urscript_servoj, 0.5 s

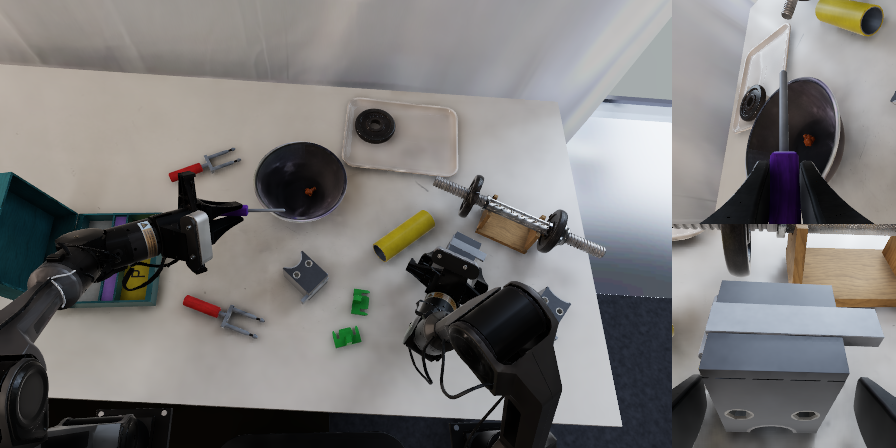R joints 29 117 -27 66 -59 -7, 336 -267 28, 77 -42 -49, -46 -89 4, 81. L joints 2 88 -39 86 -55 3, 343 151 190, 53 -74 -42, -67 -6 -74, 16. Camera 17 0 867, 42 -3 -91, 4 -100 5
servoj([0.5087, 2.0425, -0.4710, 1.1601, -1.0215, -0.1224]) # right
rq_move(48) # right
servoj([0.0410, 1.5290, -0.6741, 1.4949, -0.9568, 0.0564]) # left
rq_move(215) # left

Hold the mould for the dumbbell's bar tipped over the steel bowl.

servoj([0.4977, 2.0418, -0.4861, 1.1449, -1.0189, -0.1201]) # right
rq_move(226) # right
rq_move(255) # left
